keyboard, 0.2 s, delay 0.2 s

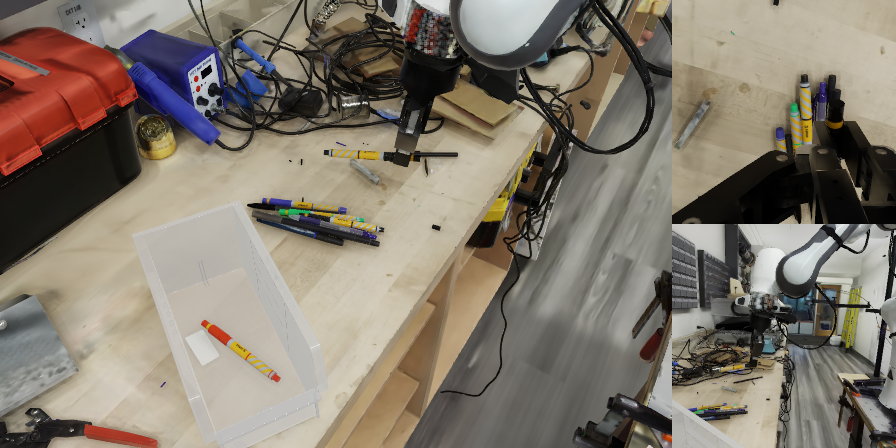R 92 489 616, -14 99 2, -27 -2 -96, 13. Camera 652, 0 71 70, 100 0 0

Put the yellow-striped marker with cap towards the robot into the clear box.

> a15 r11 s20 k1 e2 l2 x13
